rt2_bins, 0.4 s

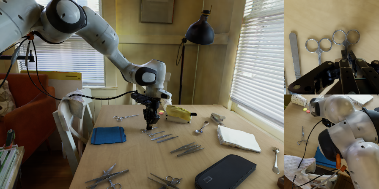R 670 157 17, -11 -3 -99, -4 100 -3, 5. Camera 252 -579 432, 43 86 -27, 90 -44 3

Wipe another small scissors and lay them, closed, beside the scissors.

0 128 128 128 128 128 128 255
